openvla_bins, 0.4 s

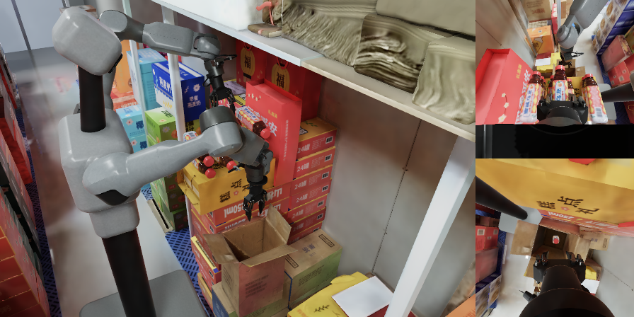R 68 225 1377, 0 83 56, 74 -38 56, 62. L -40 -164 1415, 28 94 21, -86 34 -38, 56. Camera 1428, 0 -83 -55

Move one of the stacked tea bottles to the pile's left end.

128 128 128 128 128 128 177 112 134 120 131 127 130 108
